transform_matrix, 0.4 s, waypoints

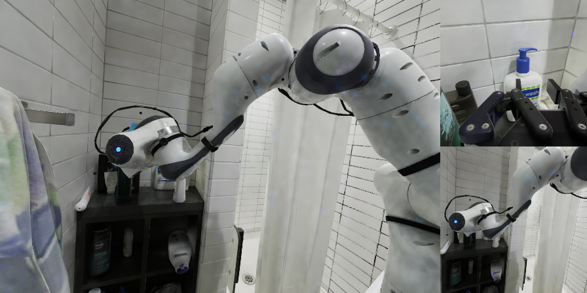R 694 345 461, 85 -49 -18, -51 -86 -5, 46. Camera -23 520 583, 84 -54 -7, -53 -84 10
matrix: 0.134 -0.510 0.850 0.694 -0.131 -0.859 -0.495 0.345 0.982 -0.045 -0.182 0.461; gripper: 0.046

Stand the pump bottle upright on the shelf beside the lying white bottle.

matrix: 0.146 -0.559 0.816 0.779 -0.094 -0.829 -0.551 0.306 0.985 0.004 -0.173 0.450
